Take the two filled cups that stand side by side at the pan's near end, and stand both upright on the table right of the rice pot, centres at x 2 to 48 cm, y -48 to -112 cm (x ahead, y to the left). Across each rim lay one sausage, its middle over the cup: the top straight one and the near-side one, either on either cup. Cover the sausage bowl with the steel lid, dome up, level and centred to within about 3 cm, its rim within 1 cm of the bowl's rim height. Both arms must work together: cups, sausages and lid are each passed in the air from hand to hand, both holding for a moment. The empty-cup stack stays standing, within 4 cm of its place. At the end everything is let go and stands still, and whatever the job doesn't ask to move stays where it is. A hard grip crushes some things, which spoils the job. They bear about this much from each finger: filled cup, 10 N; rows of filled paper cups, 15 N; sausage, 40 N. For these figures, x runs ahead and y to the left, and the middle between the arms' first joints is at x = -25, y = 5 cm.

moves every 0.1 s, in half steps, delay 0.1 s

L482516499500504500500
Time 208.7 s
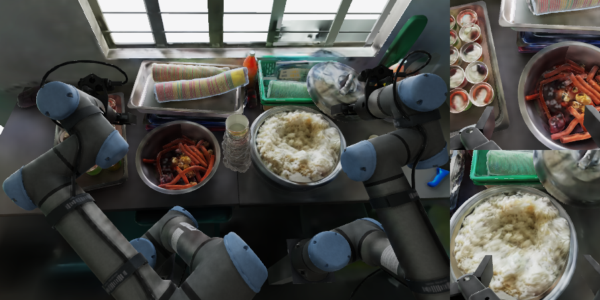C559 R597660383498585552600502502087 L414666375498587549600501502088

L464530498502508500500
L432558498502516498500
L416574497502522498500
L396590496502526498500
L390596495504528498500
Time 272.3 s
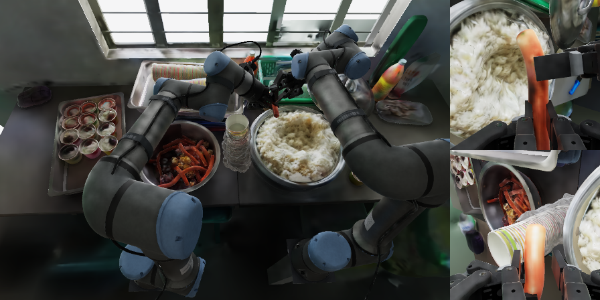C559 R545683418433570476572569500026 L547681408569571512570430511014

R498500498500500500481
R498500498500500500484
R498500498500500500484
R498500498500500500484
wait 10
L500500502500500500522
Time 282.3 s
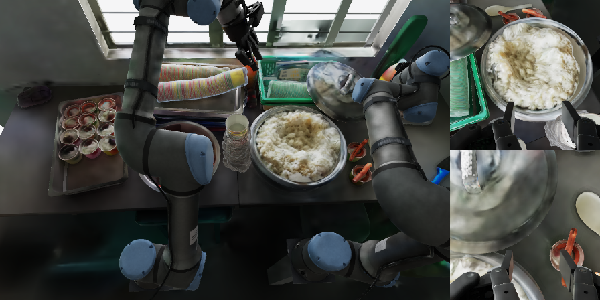C559 R648695426505593536583517446050 L528649426555582483470500405050

R465500642539490486500
R472518633535492488500
R488536593518496493500
R496540564510498497500
R505528524
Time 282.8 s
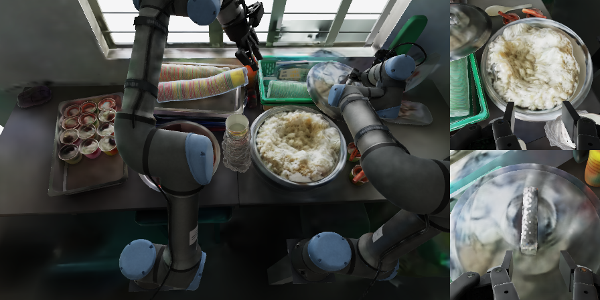C559 R642697454510580560587522457050 L528649426555582483470500405050

R501514510
hold
hold
R503514514498502500500
R502528528498504500500
R505548546500508500500
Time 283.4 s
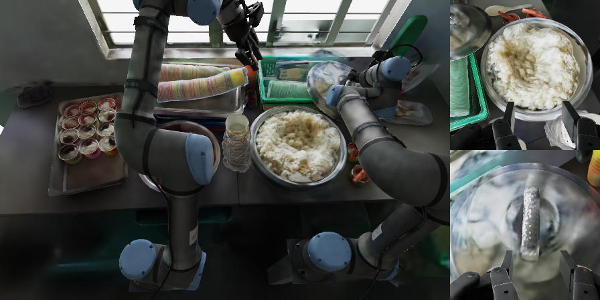C559 R642700458510580560587522456050 L528649426555582483470500405050

R503558552500508500500
R505556546
R506548538
R506538528
R508536527
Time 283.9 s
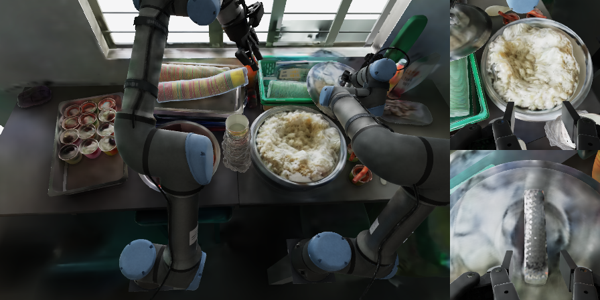C559 R643711467512580559585522453050 L528649426555582483470500405050

R507532522
R507532520
R505520512500500500460
R504510506500500500460
R504502500500500500460
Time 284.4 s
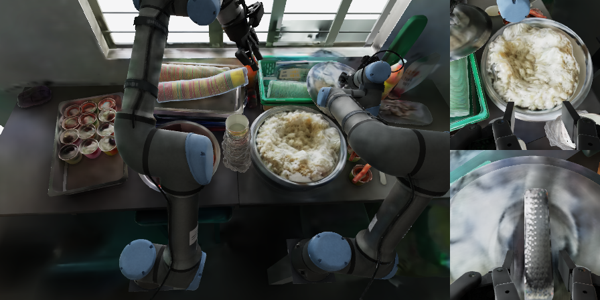C559 R644717472512580559585522453040 L528649426555582483470500405050

R502502500500500500468
R502502500500500500471
R502502500500500500471
R502502500500500500471
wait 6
R500478498
R500456496
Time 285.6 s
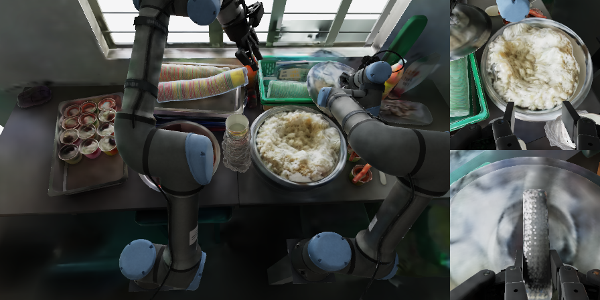C559 R644717472512580559585522453028 L528649426555582483470500405050

R499426490
R497408488502498498490
R491402477502490498490
R486402469502482496490
R471402446502466496490
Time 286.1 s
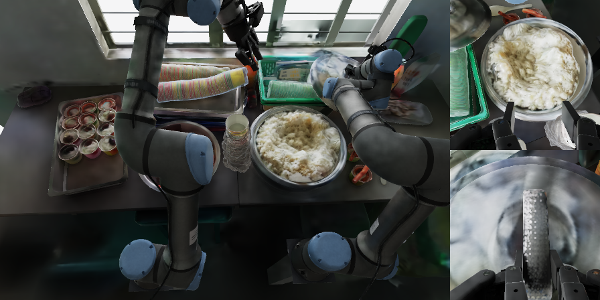C559 R643702468511580559587521456028 L528649426555582483470500405050

R462400430504454494490
R449408417504444492490
R441418418504442492490
R424434425504442492490
R412442430504442492490
